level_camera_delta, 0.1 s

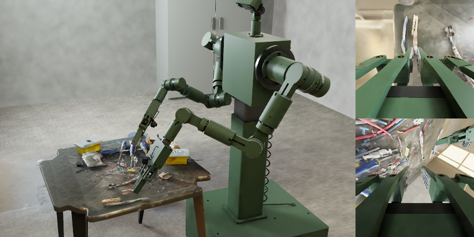R -193 742 1740, -40 55 -73, 23 -71 -67, 27. L -162 822 1446, -53 83 -20, -34 0 94, 8. Camera 860, 0 34 94, 100 0 0

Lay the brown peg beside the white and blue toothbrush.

R500500500500500500501 L500504500500500500495
